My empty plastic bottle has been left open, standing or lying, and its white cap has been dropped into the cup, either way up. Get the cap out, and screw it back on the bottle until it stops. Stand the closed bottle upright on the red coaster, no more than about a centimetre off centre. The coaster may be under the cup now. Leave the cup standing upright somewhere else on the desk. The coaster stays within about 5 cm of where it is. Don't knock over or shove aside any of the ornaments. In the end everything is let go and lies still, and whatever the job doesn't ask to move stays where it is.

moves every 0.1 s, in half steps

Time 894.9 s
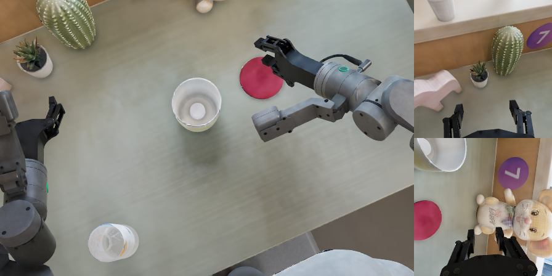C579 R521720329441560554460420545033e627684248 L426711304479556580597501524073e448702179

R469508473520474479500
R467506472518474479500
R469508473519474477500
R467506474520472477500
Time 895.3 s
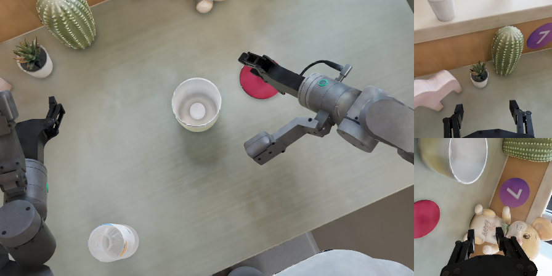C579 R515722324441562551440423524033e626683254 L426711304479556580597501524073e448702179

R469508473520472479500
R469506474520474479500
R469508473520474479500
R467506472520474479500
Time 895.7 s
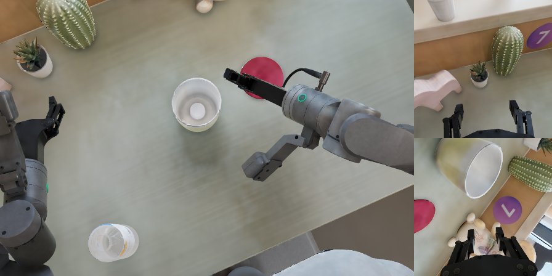C579 R509724319442564550426433500033e624683259 L426711304479556580597501524073e448702179

R467508472520474479500
R465506473520474479500
R467508474518474479500
R469510474518474479500
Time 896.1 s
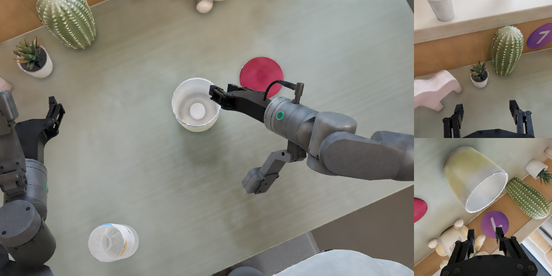C579 R503726313443566548419447476033e619685264 L426711304479556580597501524073e448702179

R470510475520474479500
R469510474520474479500
R469510474520476479500
R469510474520476479500
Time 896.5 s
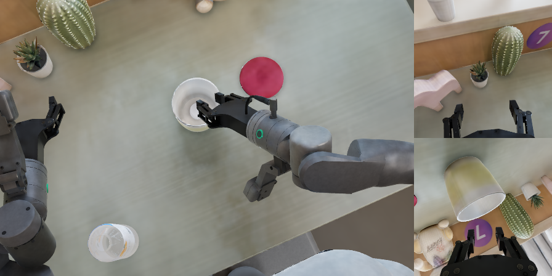C579 R498728309444568548418463457033e614687268 L426711304479556580597501524073e448702179

R467510472520474479500
R469508474518474479500
R480504485510486489500
R482502490510488491500
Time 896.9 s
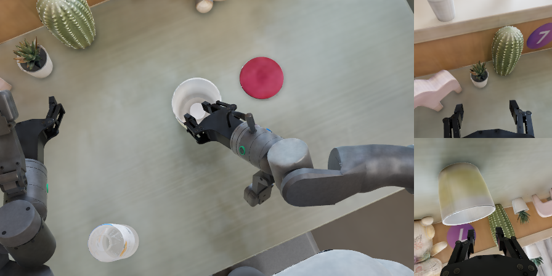C579 R492730304446570547422481440033e608689271 L426711304479556580597501524073e448702179

R485508488511486487500
R481506487512486489500
R487504489509490492500
R491504490507492492500
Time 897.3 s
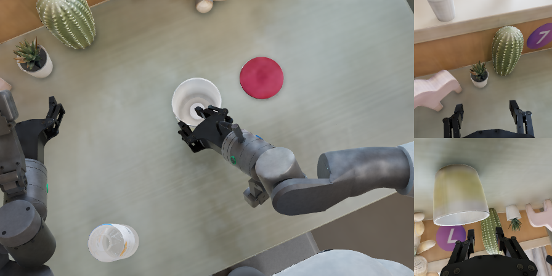C579 R490731302447570548427491432033e604689273 L426711304479556580597501524073e448702179

R490502492507492492500
R488504492507490492500
R488504492507490492500
R490502492506492494500e487508495
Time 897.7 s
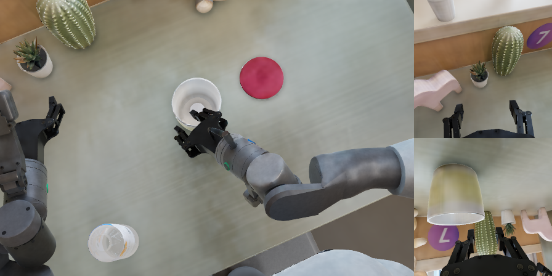C579 R488732300448571548431499427033e601690274 L426711304479556580597501524073e448702179

R495500496e494508492
R499502497
hold
hold
R493512508
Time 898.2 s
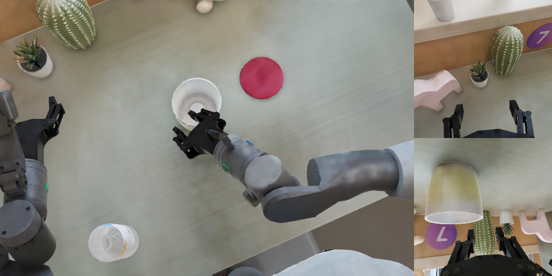C579 R487732300448571548432500427033e601691274 L426711304479556580597501524073e448702179

R488524515
R489530520
R491530514
R495522509
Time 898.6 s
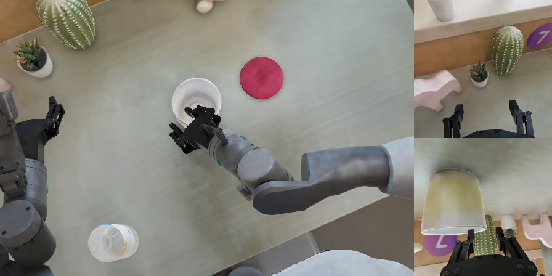C579 R485738303448571548432500427033e599691274 L426711304479556580597501524073e448702179

R497518503
R497518501
R498516499
R498512499
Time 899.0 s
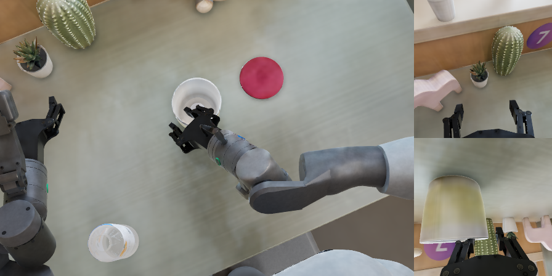C579 R485741304448571548432500427033e599691274 L426711304479556580597501524073e448702179

R499512497
R501514498
R501516498
R501514498
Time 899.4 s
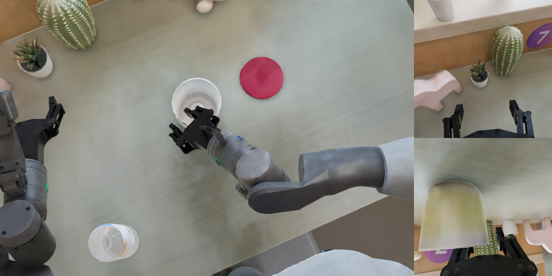C579 R485743304448571548432500427033e599691274 L426711304479556580597501524073e448702179

R499508497
R499504496
hold
hold
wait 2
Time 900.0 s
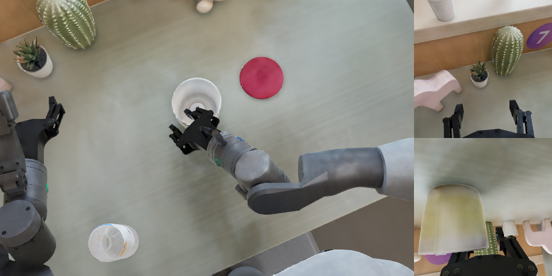C579 R485744303448571548432500427033e599692274 L426711304479556580597501524073e448702179

R500500500500500500467
R500500500500500500467
R500500500500500500481
R500500500500500500495
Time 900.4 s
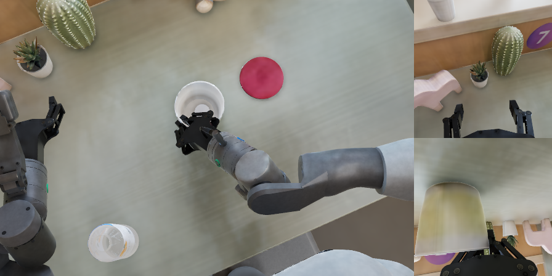C579 R485744303448571548432500427006e599692274 L426711304479556580597501524073e448702179

R500500500500500500495
R500500500500500500495
hold
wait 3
R501484498
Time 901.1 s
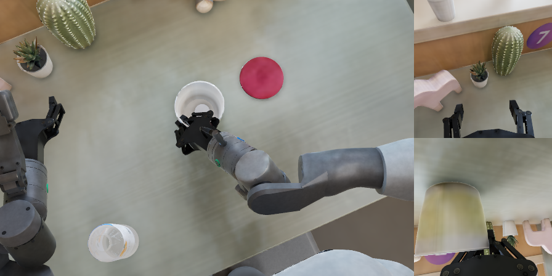C579 R485744303448571548432500427006e599692274 L426711304479556580597501524073e448702179

R504466495
R502458501494506513495
R503462510488512523495
R506470513485514526495
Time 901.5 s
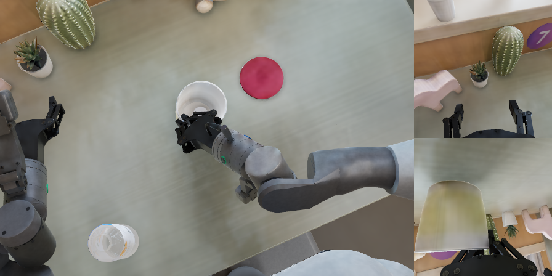C579 R485737303443568546429488431006e603691272 L426711304479556580597501524073e448702179

R506472513483516530495
R506472515483516530495
R508474513482516528495
R507476515481516530495
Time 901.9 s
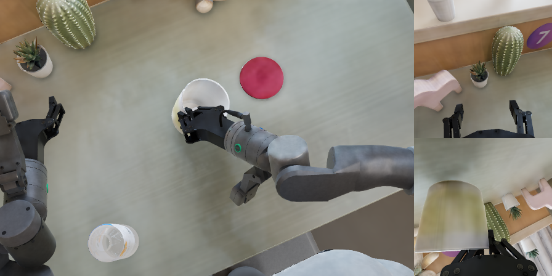C579 R486732305434561544427463442006e609689269 L426711304479556580597501524073e448702179

R507480515483516530495
R510488514484518528495
R508492509481516530495
R508496509481516530495
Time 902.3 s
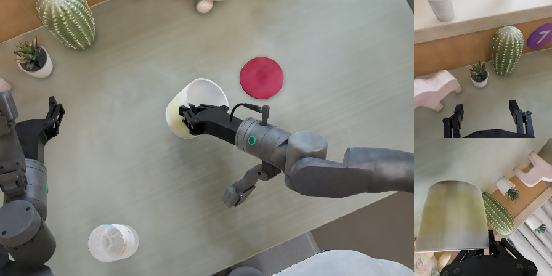C579 R487730306426551544433440457006e614689263 L426711304479556580597501524073e448702179

R513498513482518528495
R511500510482516528495
R509500511484516528495
R510504514482516528495
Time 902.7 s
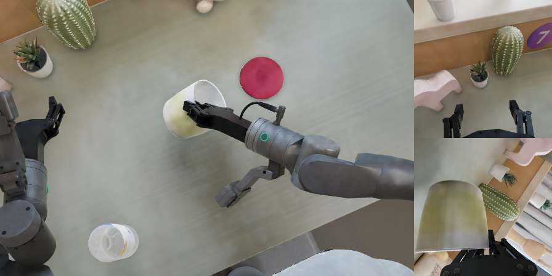C579 R488729308422542547442424471006e617689258 L426711304479556580597501524073e448702179

R509506511481516530495
R509506511483518530495
R508510509481516530495
R507512511481516530495
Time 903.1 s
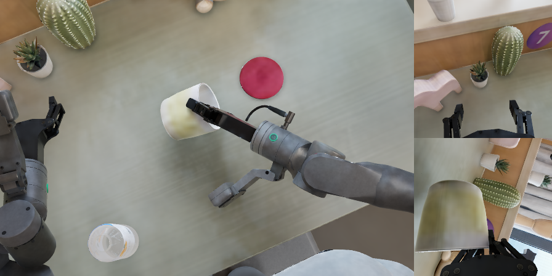C579 R490731310419530551460409491006e617692250 L426711304479556580597501524073e448702179

R508510513482518528495
R507510511481516530495
R506508508483516530495
R506510508482518528495
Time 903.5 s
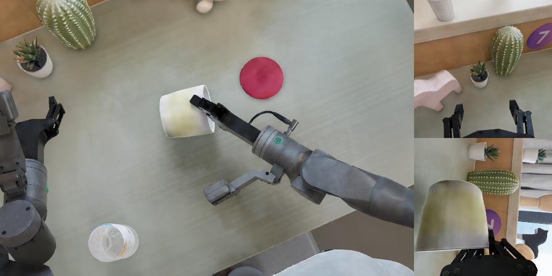C579 R491733311420521556478403505006e615694244 L426711304479556580597501524073e448702179

R502508505481516530495
R502506507481516530495
R504508506481516530495
R502506505483516530495
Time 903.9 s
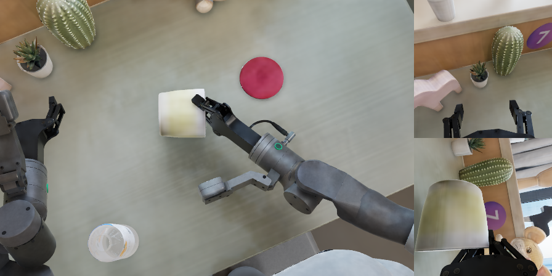C579 R491735312424511564504402521006e609698237 L426711304479556580597501524073e448702179

R502508505481516530495
R501506504480512527495
R501504503481506523495
R503504503482504521495
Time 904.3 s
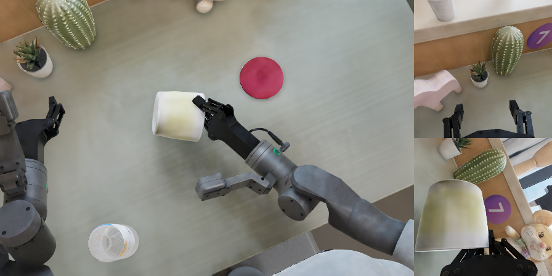C579 R492737312426507567523409535006e605700232 L426711304479556580597501524073e448702179

R502504505482502521495
R501502504481502523495
R501502504481504523495
R501504504480502521495
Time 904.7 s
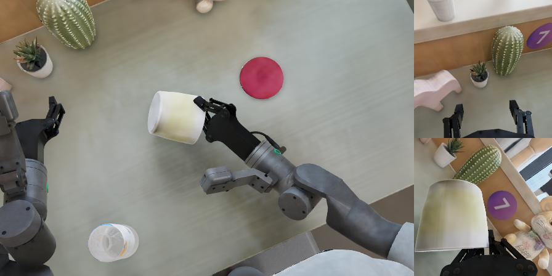C579 R492738312426505567538420547006e603700230 L426711304479556580597501524073e448702179

R501506504480502521495
R502506505482502521495
R499506502482502521495
R501508503480502521495
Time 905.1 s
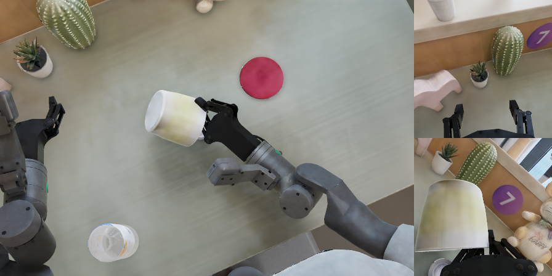C579 R492740313426504568548432556006e601701229 L426711304479556580597501524073e448702179

R499506502480502523495
R501506504482502521495
R501506504483502518495
R501502504492502510495
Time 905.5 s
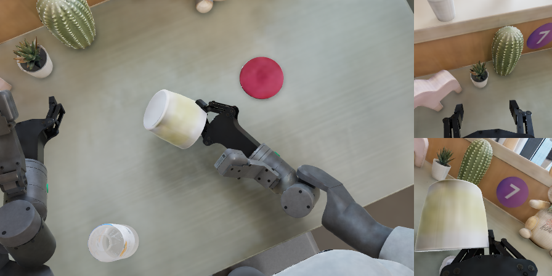C579 R492743312427503568557449564006e599702228 L426711304479556580597501524073e448702179

R499494504
R499494504
R499492504
R499492504
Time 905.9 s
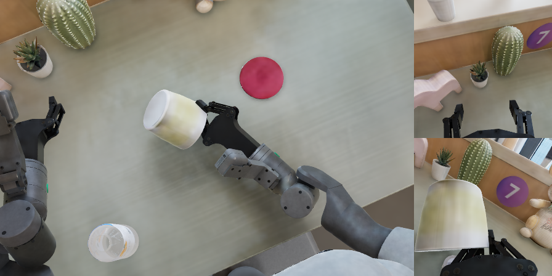C579 R492743312427503568558450564006e599702228 L426711304479556580597501524073e448702179

R499492504
R501494504
R501494504
R499496502
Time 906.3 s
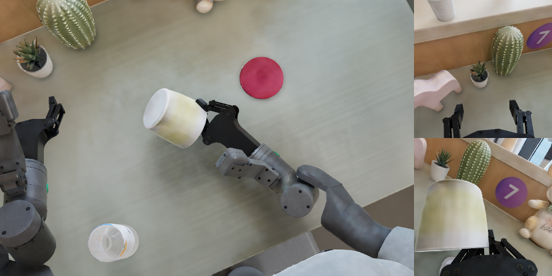C579 R492742313427502568558450564006e598702228 L426711304479556580597501524073e448702179

hold
hold
hold
R495484502503496497495
R490468503507494492495
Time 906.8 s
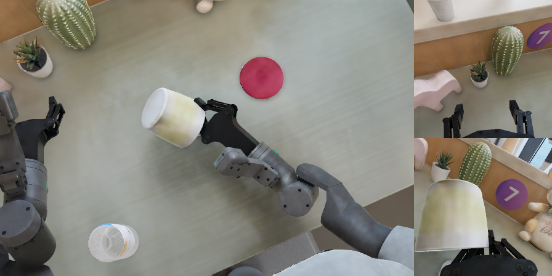C579 R491741313426502568558449564006e599702228 L426711304479556580597501524073e448702179

R491462508513490486495
R490466509519488481495
R494478511524486479495
R496486507525484477495
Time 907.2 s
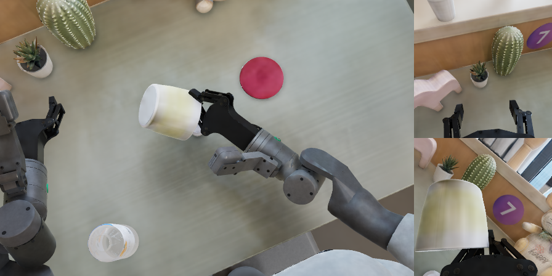C579 R489734315421503561543432559006e603700233 L426711304479556580597501524073e448702179

R496494505524482474495
R496490507526482475495
R497490509526482475495
R497492509525484477495
